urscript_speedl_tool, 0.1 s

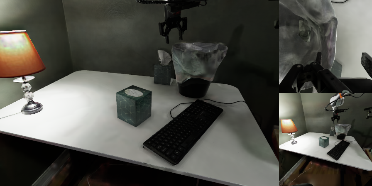R 173 140 894, 16 98 7, -93 17 -32, 72. Camera 451, 0 43 90, 100 0 0

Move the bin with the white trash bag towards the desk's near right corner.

speedl(in_tool([-0.013, -0.025, 0.010, 0.09, 0.11, 0.11]), a=5)
rq_move(47)
